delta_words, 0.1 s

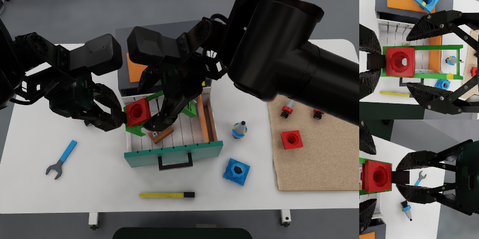R -88 555 257, -61 78 -11, -18 0 98, 74. L -140 561 248, 37 93 6, 17 0 -98, 26. Camera 850, -1 92 39, 100 1 0

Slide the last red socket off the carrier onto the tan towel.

R left 1 down 3 near 1 open 1 L right 0 close 26
